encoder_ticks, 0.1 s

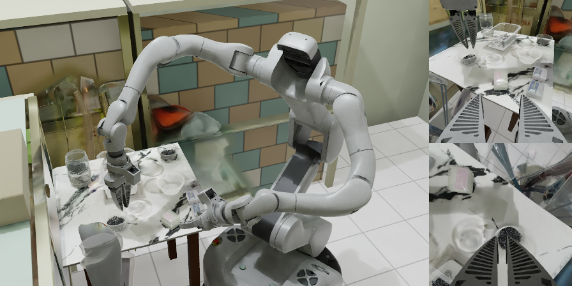R joints 69 -44 -157 -81 40 -5 51, 543 -375 98, 2 1 -100, 100 9 3, 17. L joints 8 40 61 -104 -25 32 -50, 434 -126 99, -6 -77 -64, -100 8 0, 79. Base. Camera 1316 726 1276, -63 -53 -56, -64 77 0
2837,1552,260,1124,2502,1987,2623,17,2139,2498,2738,867,1761,2408,1480,79,0,0,2048

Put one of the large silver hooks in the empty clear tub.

2776,1589,272,1228,2493,2078,2641,17,2139,2498,2738,867,1761,2408,1480,80,0,0,2048
